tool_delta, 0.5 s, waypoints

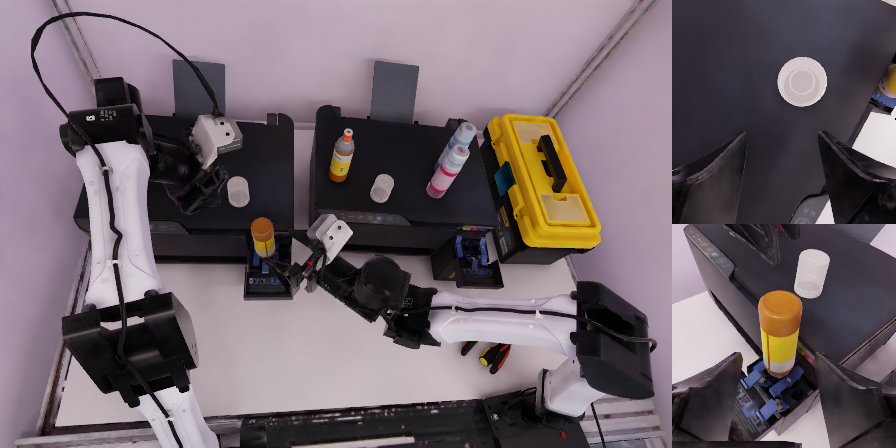R -1 607 296, -81 5 58, 58 -5 81, 62. L -135 591 400, 60 68 41, 50 9 -86, 57. Camera 821, 13 86 50, 99 -15 0

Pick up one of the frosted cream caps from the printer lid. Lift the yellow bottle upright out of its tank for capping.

R499500500500501501499 L507510505495505498501
